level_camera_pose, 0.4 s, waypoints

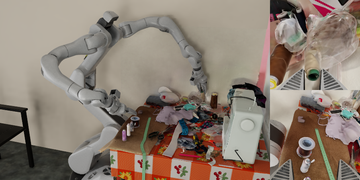R -40 706 1497, 43 60 67, 90 -25 -35, 87. L 538 741 1987, 33 89 32, -68 -1 73, 30. Base. Camera 865, 0 34 94, 100 0 0
R490677624543560567590475465087 L634685747533589532432499573030 B500500500

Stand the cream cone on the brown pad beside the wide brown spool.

R490676625543560567590474465088 L633675744533589532432499573025
